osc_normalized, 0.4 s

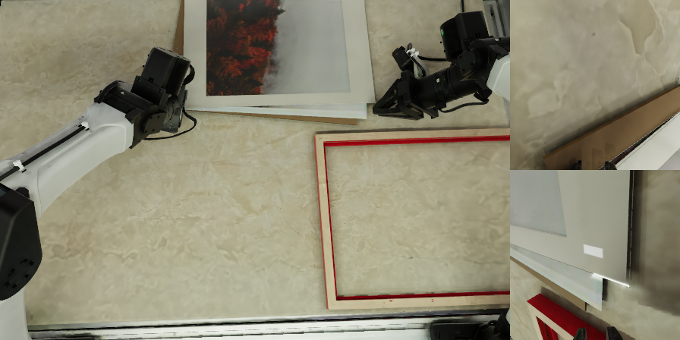R 441 -253 40, 1 64 -77, -5 -77 -64, 15. L 490 166 22, 53 -1 -85, 82 -26 52, 15. Camera 141 9 758, 25 -1 -97, -4 -100 0

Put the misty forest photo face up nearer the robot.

[0.005, 0.035, -0.071, 0.000, 0.000, 0.000, 0.70, 0.002, 0.000, 0.000, 0.000, 0.000, 0.000, 0.66]
